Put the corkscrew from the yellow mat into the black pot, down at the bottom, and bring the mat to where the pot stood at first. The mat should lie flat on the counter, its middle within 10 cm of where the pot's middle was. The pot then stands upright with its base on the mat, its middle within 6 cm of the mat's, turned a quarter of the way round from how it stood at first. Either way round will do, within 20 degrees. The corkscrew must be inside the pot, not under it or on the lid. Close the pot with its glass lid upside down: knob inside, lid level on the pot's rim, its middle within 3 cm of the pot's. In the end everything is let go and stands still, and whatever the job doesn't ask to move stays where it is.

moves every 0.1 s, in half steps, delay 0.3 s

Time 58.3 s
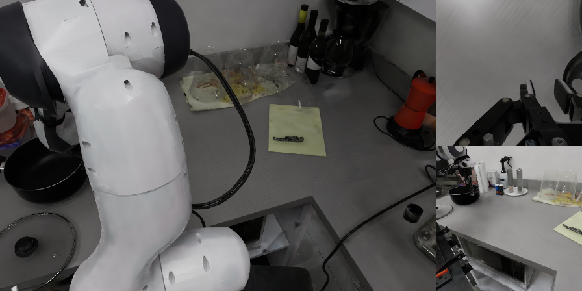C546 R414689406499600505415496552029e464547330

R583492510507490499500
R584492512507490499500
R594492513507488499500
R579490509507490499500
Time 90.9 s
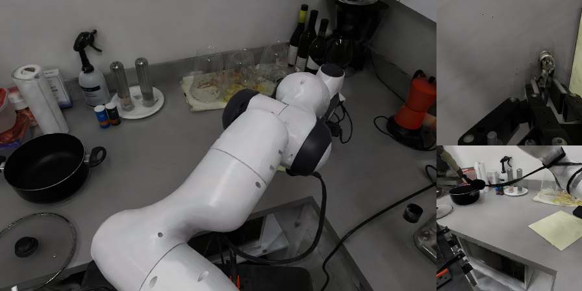C546 R587717461504598518403499524018e526608356

R499496496
R499498496
R499498496
R499498496
R499498496
R499498496
R499498496
R499498496
R499498496500498500514
R497498497
R497498497
R497498497500498500494
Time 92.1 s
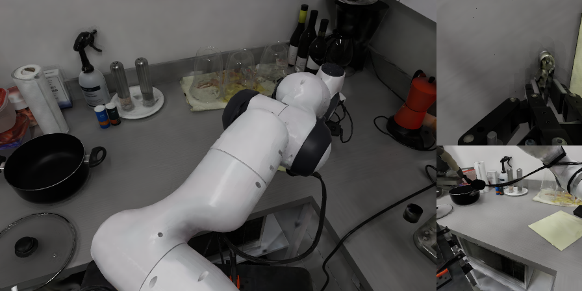C546 R587717461504598518403499525018e526608356

R497500497500498500488
R497500497500498500491
hold
hold
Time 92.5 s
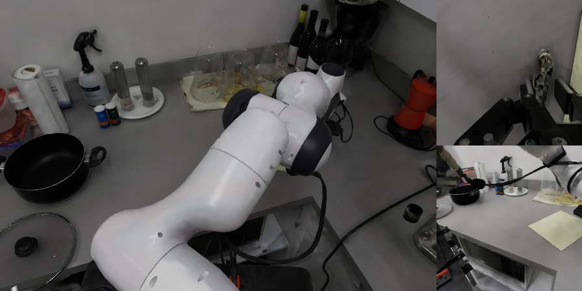C546 R587716461504598518403499524025e526607356

hold
hold
R501500504
R501500504
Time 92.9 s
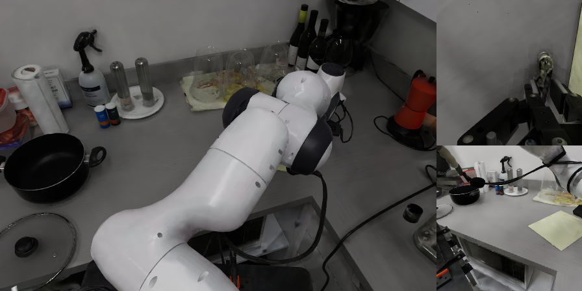C546 R586716461504598518403499524020e526607356

R501500504
R480500508503502506500
R460500513505504514500
R451500512504502516500
R453500511502500511500
R452498507498496507500
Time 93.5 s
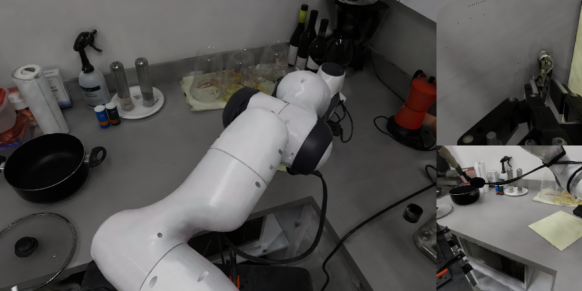C546 R585716461502598519403498524020e526606356

R449498507497494506500
R436498508494490503500
R422498510493486501500
R410498509490484501500
